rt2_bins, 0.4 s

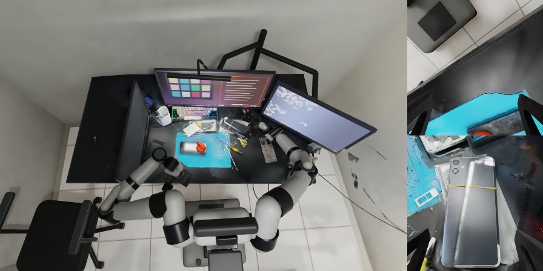R 543 -204 63, 36 60 -71, 86 -51 0, 89. L 247 178 123, -1 1 -100, 60 80 1, 89. Camera 15 57 1248, 38 -1 -93, -5 -100 -1

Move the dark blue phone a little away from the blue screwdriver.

0 128 131 121 128 124 128 0 128 128 128 128 128 128 2
